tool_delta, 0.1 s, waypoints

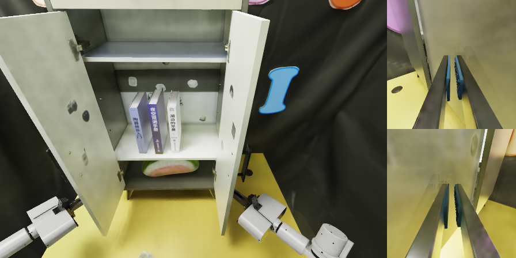R 153 630 450, -64 9 76, 76 0 65, 7. L -400 629 437, 62 8 78, 78 0 -62, 5. Base. Camera 938, 0 58 81, 100 0 0

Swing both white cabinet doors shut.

R500486520495499499499 L501524522504499499499 B500500500
